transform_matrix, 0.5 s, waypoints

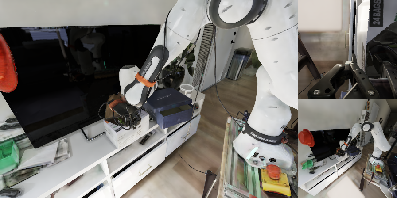R 565 124 124, 0 0 -100, 96 -29 0, 37. Camera 198 597 682, 41 -74 -53, -86 -50 3
matrix: 0.291 0.957 -0.001 0.565 0.957 -0.291 -0.003 0.124 -0.003 0.000 -1.000 0.124; gripper: 0.037

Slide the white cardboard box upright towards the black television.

matrix: 0.297 0.955 -0.002 0.565 0.955 -0.297 -0.003 0.127 -0.003 -0.001 -1.000 0.129; gripper: 0.036
